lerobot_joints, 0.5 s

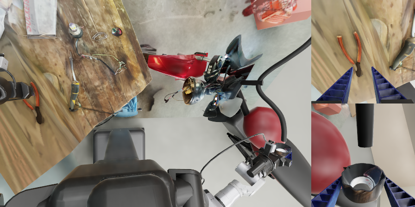R joints 36 -38 -54 -77 -9 9 -110, 17 -891 124, 40 -90 -19, -20 -28 94, 82. L joints -55 92 -38 -112 98 92 43, 314 336 113, 0 0 -100, 15 -99 0, 42. Camera 300 -5 810, -3 -23 -97, 0 -97 23
{"right_j1.pos": 36.4, "right_j2.pos": -38.2, "right_j3.pos": -53.5, "right_j4.pos": -77.5, "right_j5.pos": -9.5, "right_j6.pos": 8.8, "right_j7.pos": -110.1, "right_grip.pos": 79, "left_j1.pos": -54.6, "left_j2.pos": 91.7, "left_j3.pos": -38.4, "left_j4.pos": -111.9, "left_j5.pos": 98.2, "left_j6.pos": 92.3, "left_j7.pos": 42.7, "left_grip.pos": 41}

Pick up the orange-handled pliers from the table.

{"right_j1.pos": 35.5, "right_j2.pos": -37.8, "right_j3.pos": -54.3, "right_j4.pos": -82.9, "right_j5.pos": -8.6, "right_j6.pos": 14.4, "right_j7.pos": -110.4, "right_grip.pos": 60, "left_j1.pos": -50.4, "left_j2.pos": 89.9, "left_j3.pos": -41.5, "left_j4.pos": -112.5, "left_j5.pos": 93.3, "left_j6.pos": 86.5, "left_j7.pos": 42.6, "left_grip.pos": 40}
